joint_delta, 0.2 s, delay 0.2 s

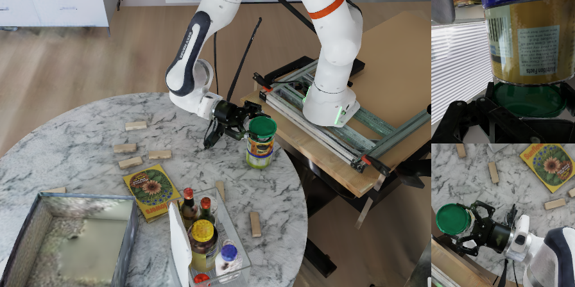R joints -55 38 22 -125 34 80 -153, 325 16 157, -33 94 2, -94 -33 10, 82. Camera 984 607 1018, -42 -54 -73, -78 62 0

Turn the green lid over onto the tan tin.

R452532547503464533460460
